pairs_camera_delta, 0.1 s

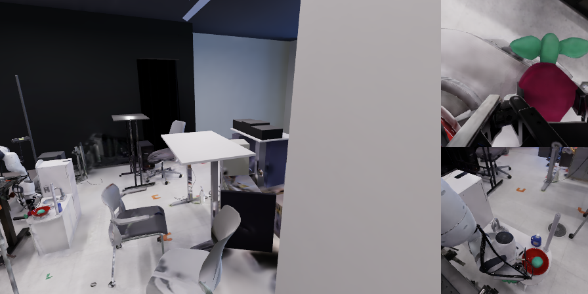R -1952 682 2285, -6 98 17, -81 -15 57, 52. Camera 1276, 0 -96 -26

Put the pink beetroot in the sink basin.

position x=+0 y=-10 z=-3 rotation rx=+0.0 ry=+0.1 rz=-0.2 grip=-39
